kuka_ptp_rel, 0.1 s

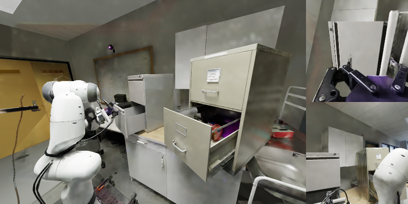R joints 28 13 30 -127 -116 80 48, 536 339 375, 89 -33 31, 29 -11 -95, 83. Camera -86 -495 639, 81 54 -24, 54 -84 -5

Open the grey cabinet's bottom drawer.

PTP_REL {A1 0.50, A2 -0.13, A3 0.39, A4 -0.36, A5 0.46, A6 -0.74, A7 -0.06}
GRIP(83.3)
